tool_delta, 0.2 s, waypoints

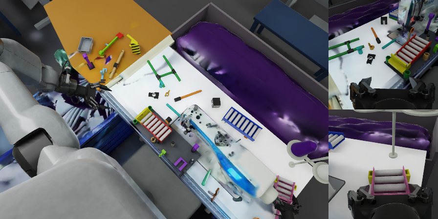R 559 1085 -8, 30 60 74, 92 1 -38, 88. L -255 937 395, 74 67 2, 2 0 -100, 89. Camera 1086, 0 94 34, 100 0 0

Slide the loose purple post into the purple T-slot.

R499503498499500500501 L500500500500500500501
